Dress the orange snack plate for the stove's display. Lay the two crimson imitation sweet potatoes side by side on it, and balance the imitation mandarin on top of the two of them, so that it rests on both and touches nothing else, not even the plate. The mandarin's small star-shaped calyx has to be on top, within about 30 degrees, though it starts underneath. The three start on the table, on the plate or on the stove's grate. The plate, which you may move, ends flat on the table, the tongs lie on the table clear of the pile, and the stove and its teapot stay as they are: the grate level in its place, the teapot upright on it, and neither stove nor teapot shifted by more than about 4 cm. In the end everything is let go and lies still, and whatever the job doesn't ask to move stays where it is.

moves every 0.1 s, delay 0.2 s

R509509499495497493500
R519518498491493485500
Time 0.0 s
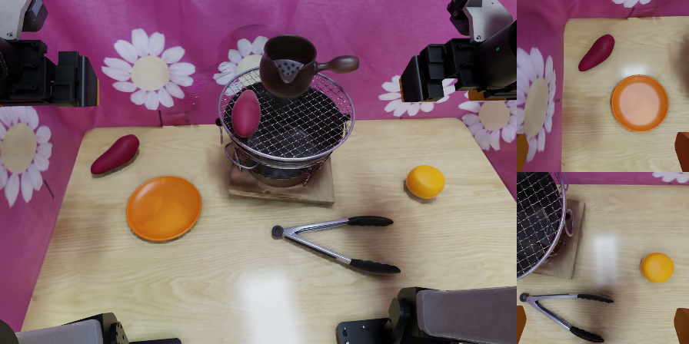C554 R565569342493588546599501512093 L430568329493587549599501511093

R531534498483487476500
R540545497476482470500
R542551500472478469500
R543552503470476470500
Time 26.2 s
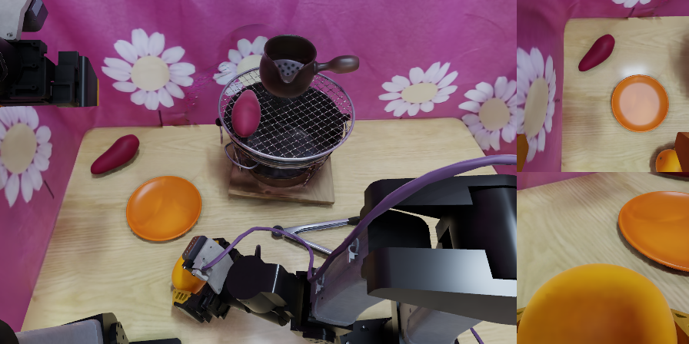C554 R472636297417542537541500591073 L430568329493587549599501511093

R500500500500500500521
R500500500500500500521
R500500500500500500513
hold
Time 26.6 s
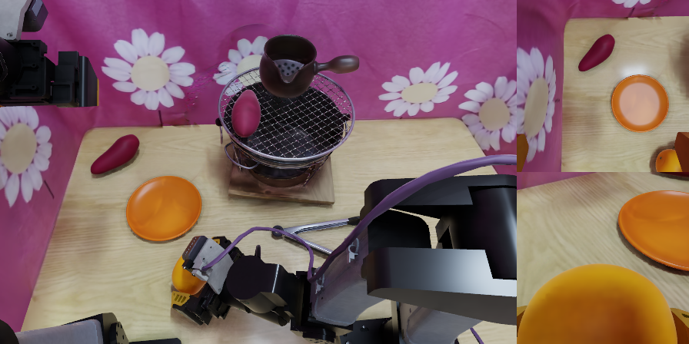C554 R472636297418542537541500591092 L430568329493587549599501511093

hold
hold
R511499497500501497500 L498509509499507503479
R521498494499501493500 L496518518497513506479
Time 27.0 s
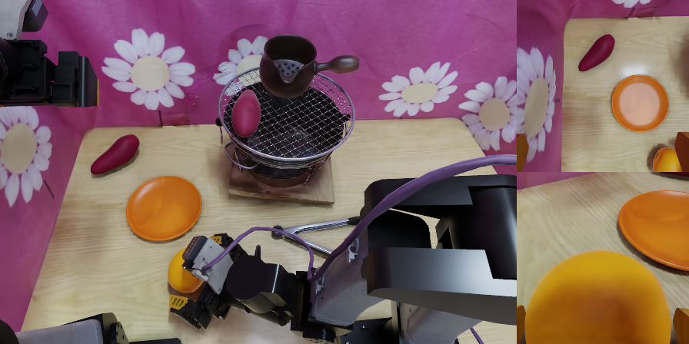C554 R472636297418543537541500591092 L430568329493587549599501511093

R537493490499502490500 L493537533494523509489
R545487487499502488500 L491552544491531511500
R552490492498503486500 L490563549489535510500
R558498499497504482500 L491566550489538509500
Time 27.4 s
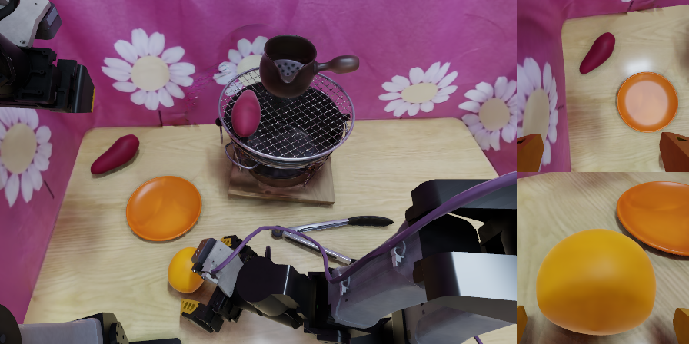C554 R479632293419547536540498592092 L428577335495590543600507496073

R562504508496507481500 L494567548489538506500
R565506514494509480500 L496568545488538503500
R568504518493512481500 L498565540488536500500
R569501517492513481500 L499557538490534498500
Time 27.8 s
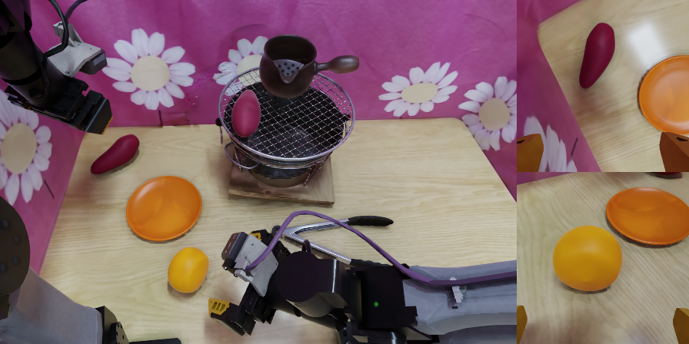C554 R493623295423551540544497590092 L424600348501597526592509462073

R567488517491516484500 L500540531494523497500
R566476519491519488500 L502528524496514496500
R565467523492523492500 L504514514498507496500
R564464524493526495500 L506505508499505496500
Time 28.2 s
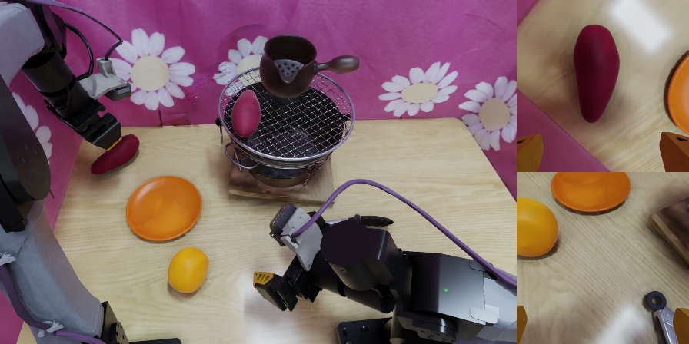C554 R513617304437559551561497579092 L422617358506599514581503441073

R563463525493529496500 L508502503499504496500
R561460525494531499500 L508501502499503496500
R557461525495530500500 L508503501499503496500
R552464525495529501500 L509503500499503496500
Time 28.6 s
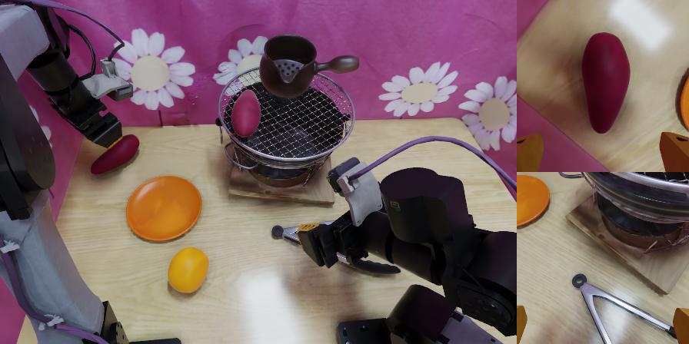C554 R534604316461563567586498551092 L421618360506599514579503439073

R541471521497522501500 L508503499498502496500
R531473518500517501500 L506503499498502497500
R516481510501509501500 L504502498
R506486504502503501500 L502501496
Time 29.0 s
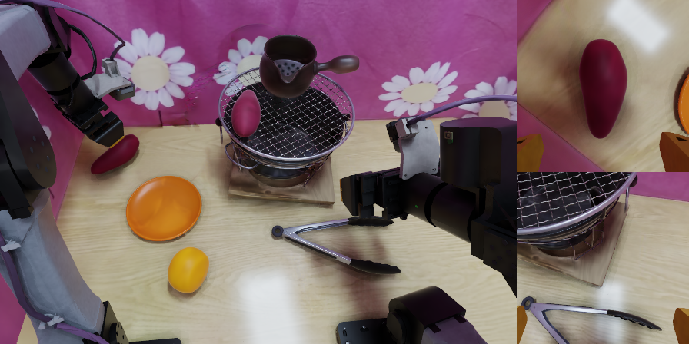C554 R550595325484566574598499522092 L423618361509599514578502438073

R501489500 L501500497
R501490499 L500499498
R501490500
R501490500
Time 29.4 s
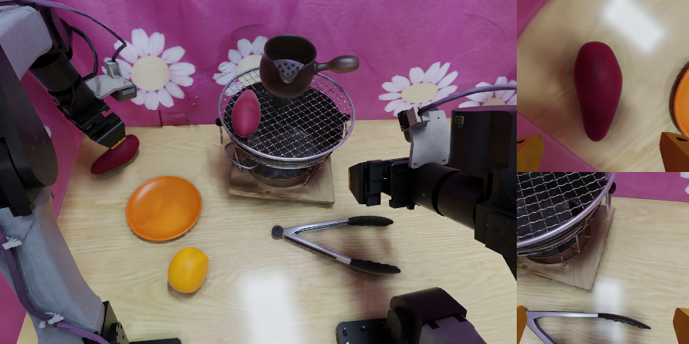C554 R551594326486566574598500520092 L423619360511599513578500437073

R500490500
R500493500
R500497499
hold
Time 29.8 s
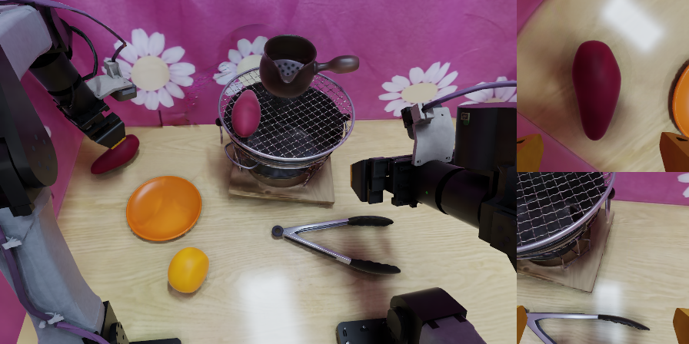C554 R551592327485565575598500519092 L423619360511599512578499437073

hold
hold
hold
L498511507503499501500
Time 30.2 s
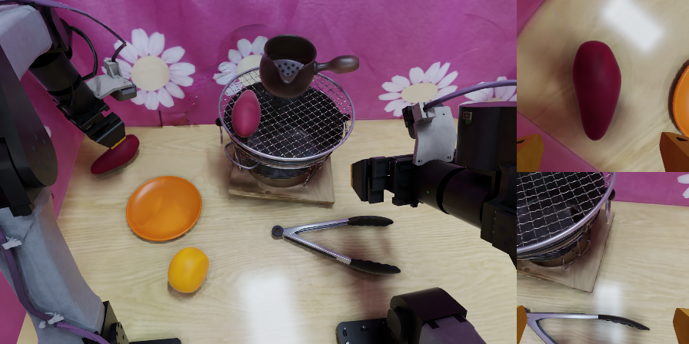C554 R551592326485565575598500519092 L423619360511599513578500437073

L497522515505499502500
L498536518506499502500
L500548518505498502500
L501548512502498501500
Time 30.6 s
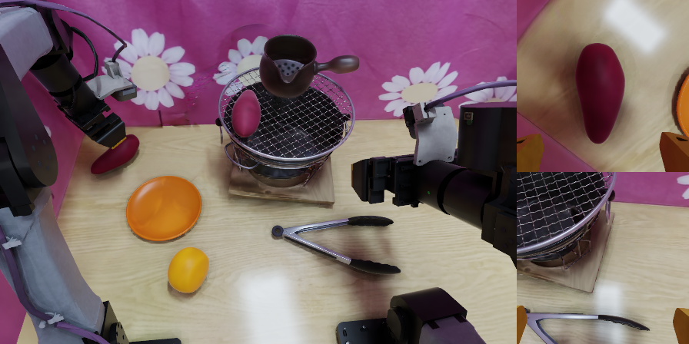C554 R551591326485564575598500519092 L423622362510598515578502437073

L502542508501498501500
L502531503500498501500
L502525497498498500500
L501518497498498500500
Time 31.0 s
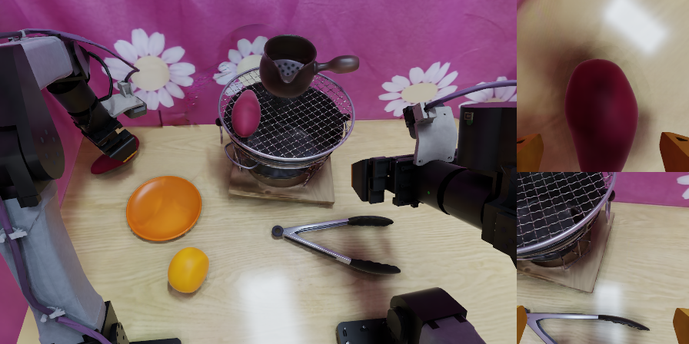C554 R551591326485564575598500519092 L424634363511598514577501436073

L500514497499497500500
L500511498
L500509498
L500508498
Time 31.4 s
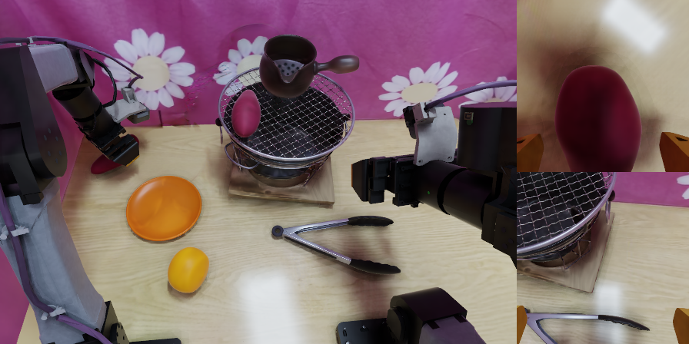C554 R551591326485564575598500519092 L425637363511599513577500436073

L500508498
L499506498
L499503500
hold
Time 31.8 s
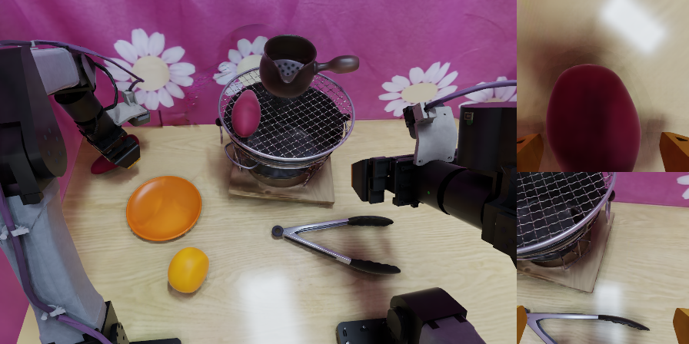C554 R551591326485564575598500519092 L425638362511599512578499437073

hold
hold
hold
hold
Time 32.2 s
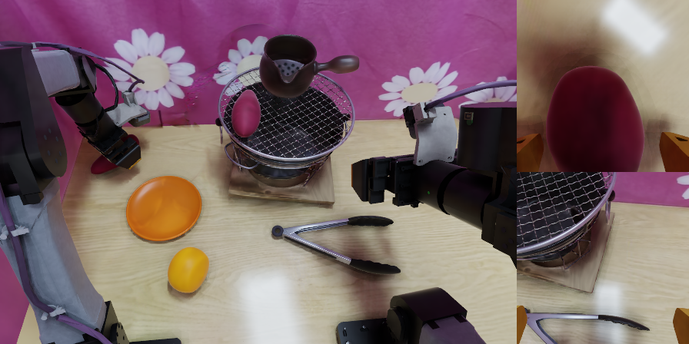C554 R551591326485564575598500519092 L425639363511599514578500438073

L499499499499500501495
L499499499499500501495
L499499499499500501492
L499499500499500501492
L499499499499500501492
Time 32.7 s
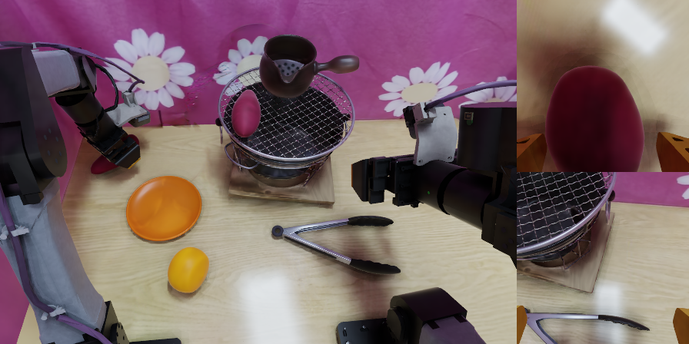C554 R551591326485564575598500519092 L425639363511599513578500438066

L500499500499500500492
L500499500500500500492
L500499500500500500492
L500499500500500500492
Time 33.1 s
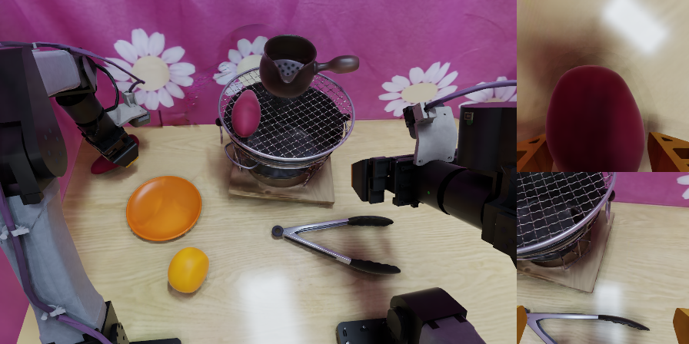C554 R551591326485564575598500519092 L425639363510599513578500438054

L500499500500500500492
L500499500500500500492
L500499500500500500495
L500499500500500500495
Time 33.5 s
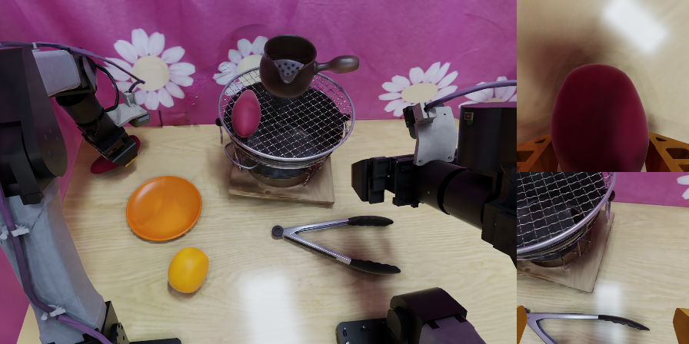C554 R551591326485564575598500519092 L425639363510599513578500438050

L501488493497500499506
L502477487495500499500
L510463480496493499500
L518453475499486501500
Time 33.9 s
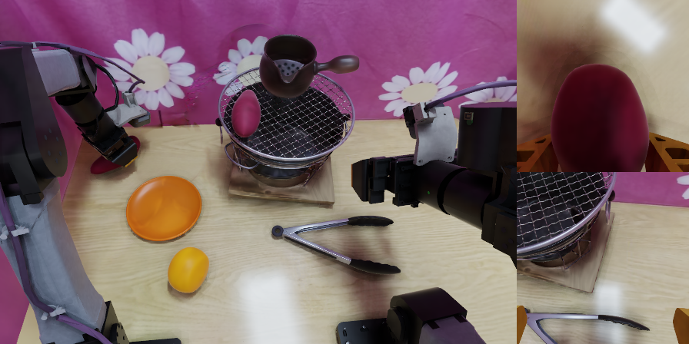C554 R551591326485564575598500519092 L425638361511599510578498438050

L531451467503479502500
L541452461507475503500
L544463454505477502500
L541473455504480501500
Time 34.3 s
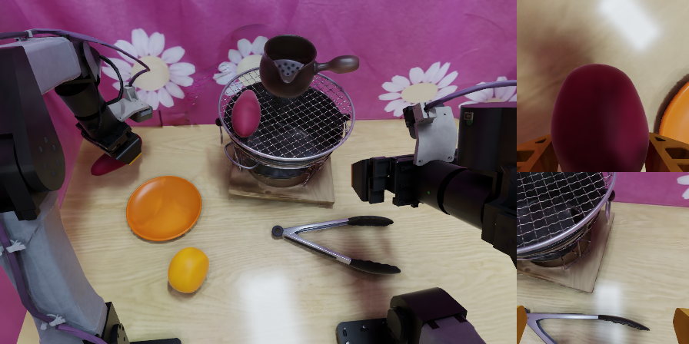C554 R551591326485564575598500519092 L434627352508599509586498450050

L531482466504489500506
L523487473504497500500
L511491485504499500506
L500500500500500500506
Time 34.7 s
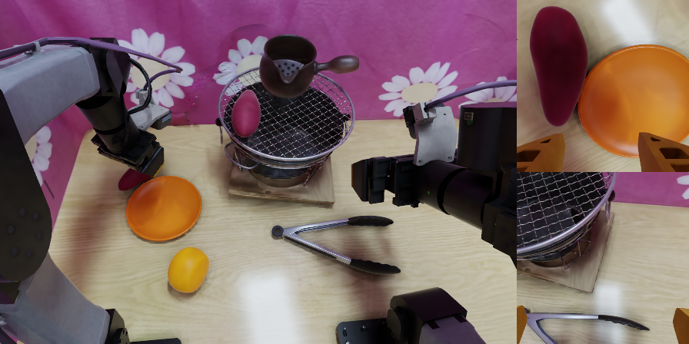C554 R551591326485564575598500519092 L447620340507599512591499459043

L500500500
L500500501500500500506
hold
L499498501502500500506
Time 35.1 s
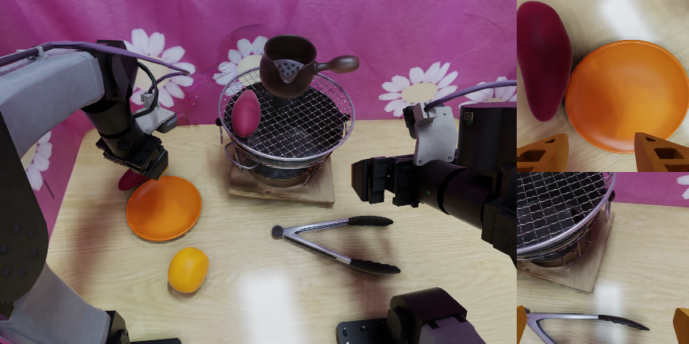C554 R551591326485564575598500519092 L448620339507599511591498459038

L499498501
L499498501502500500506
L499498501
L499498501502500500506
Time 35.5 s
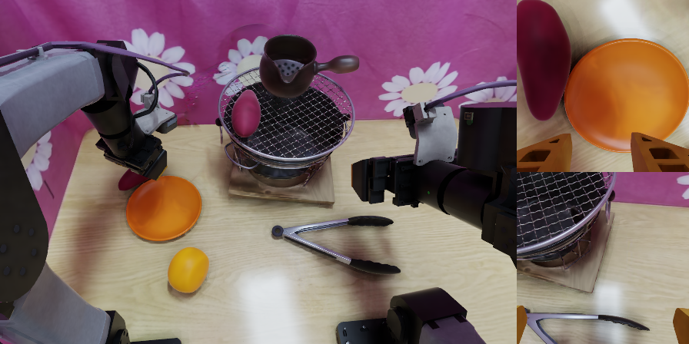C554 R551591326485564575598500519092 L448620339507599511591498459033

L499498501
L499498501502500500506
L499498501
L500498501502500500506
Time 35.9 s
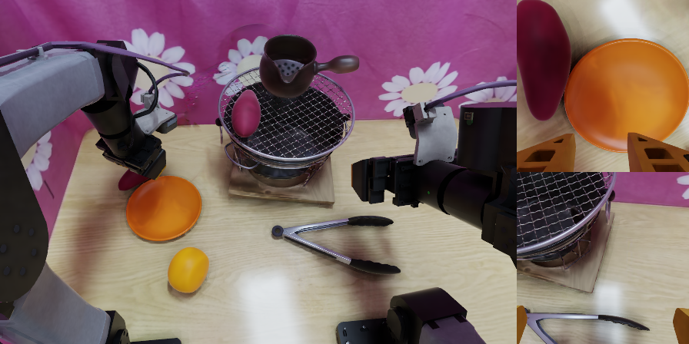C554 R551591326485564575598500519092 L448620339507599511591498459029

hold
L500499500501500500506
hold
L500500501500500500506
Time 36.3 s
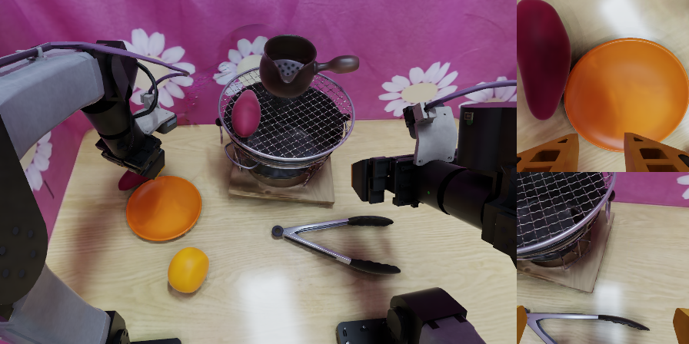C554 R551591326485564575598500519092 L448620339507599511591498459024

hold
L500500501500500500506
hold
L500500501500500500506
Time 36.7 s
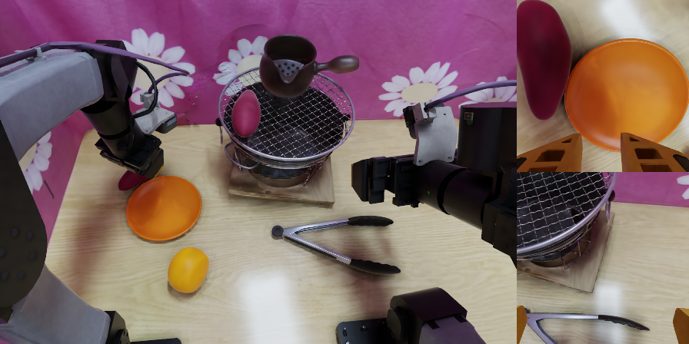C554 R551591326485564575598500519092 L448620339507599512591499459020

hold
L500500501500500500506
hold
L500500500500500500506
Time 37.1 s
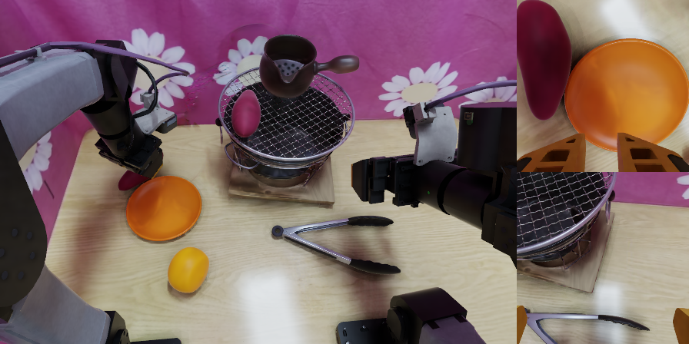C554 R551591326485564575598500519092 L448620339507599512591499459015

hold
L500500500500500500506
hold
L500500500500500500506
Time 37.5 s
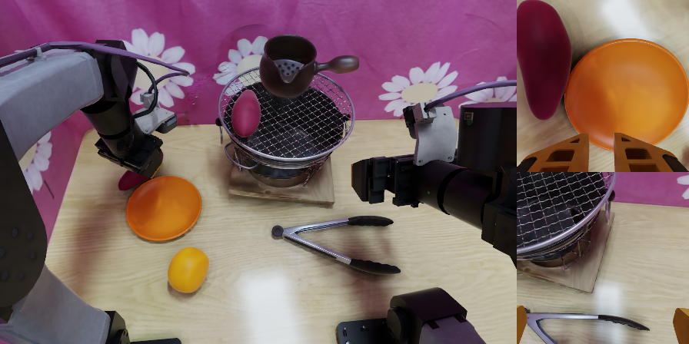C554 R551591326485564575598500519092 L448620339507599512591499459011

hold
L500500500500500500506
hold
L500500500500500500506
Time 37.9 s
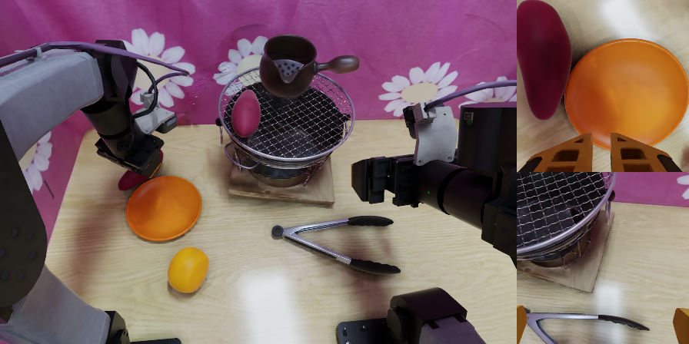C554 R551591326485564575598500519092 L448620339507599512591499459006

hold
L500500500500500500506
hold
L500500500500500500506
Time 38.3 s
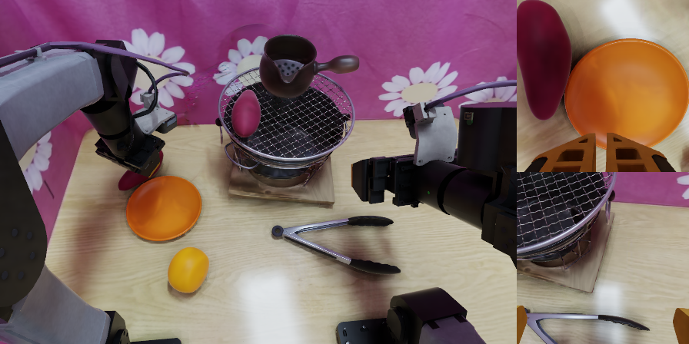C554 R551591326485564575598500519092 L448620339507599512591499459002

hold
hold
L495499508501504500540
L490499515501508500540
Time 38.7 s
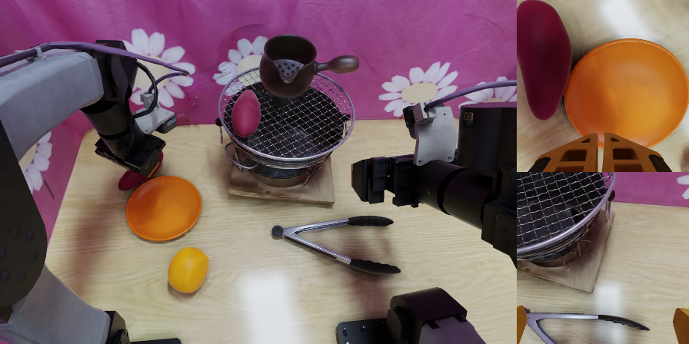C554 R551591326485564575598500519092 L448620339507599512591499459000

L483498525502512500540
L477500533501514500533
L479503529499510499524
L484505524499506499508
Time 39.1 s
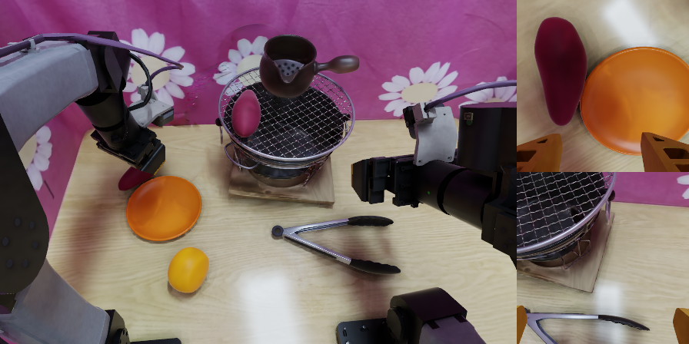C554 R551591326485564575598500519092 L444618345506599516588502453064

L493505512498504498500
L499505504497503497500
L501505500496502497500
L501506500496502497500
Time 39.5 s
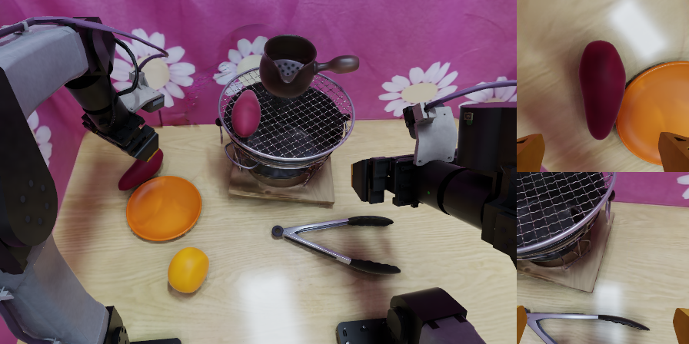C554 R551591326485564575598500519092 L439617352505598518586505450071

L501506499496502497500
L501507499496502497500
L502506498496501497500
L503503498498501497500
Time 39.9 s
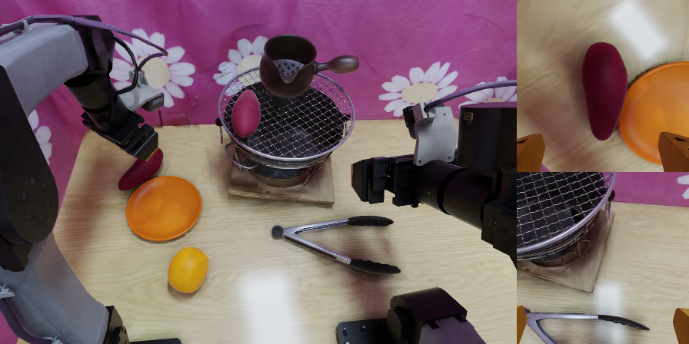C554 R551592326485564575598500519092 L439618352506598516586504449071

L502500499
L501499499
hold
hold
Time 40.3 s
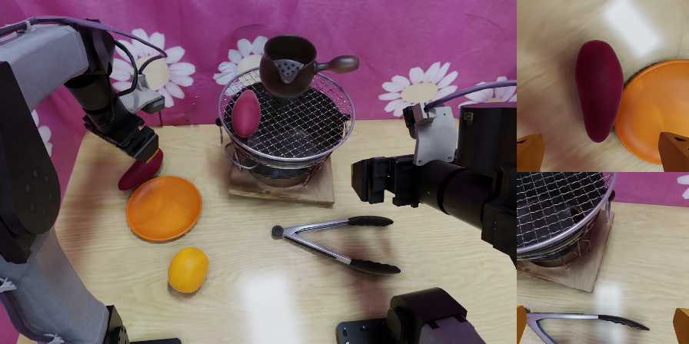C554 R551592326485564575598500519092 L439619351508599514585500448071

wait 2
L500510508503498501500
L500520516506496501500
L501534518506496501500
L502546517504497501500
